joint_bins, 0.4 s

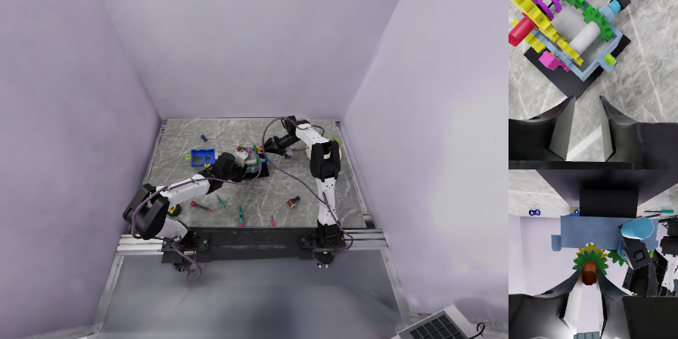R joints 12 134 111 -60 -51 97, 431 -52 123, -9 78 -63, -99 -14 -3, 18. L joints -40 81 44 2 0 0, 301 59 114, 63 -52 -58, -64 -77 -1, 33. Camera -196 22 937, 53 -3 -85, -2 -100 2

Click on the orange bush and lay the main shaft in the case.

128 128 126 130 128 128 0 129 128 129 128 130 128 101
